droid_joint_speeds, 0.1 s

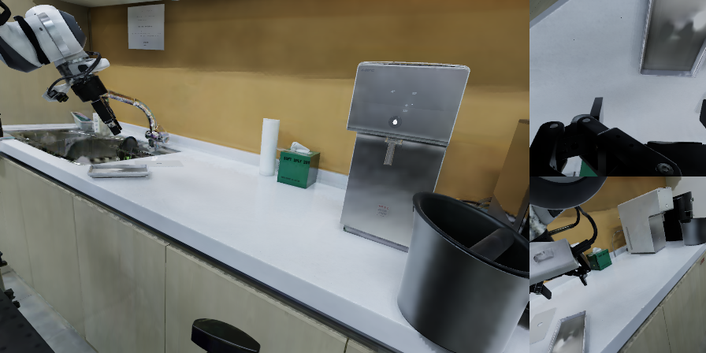R joints 52 17 -9 -111 -35 129 96, 526 362 148, 39 -31 -87, 53 84 -6, 88. Camera 45 -467 310, 82 50 -28, 55 -83 11

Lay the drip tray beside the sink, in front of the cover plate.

done
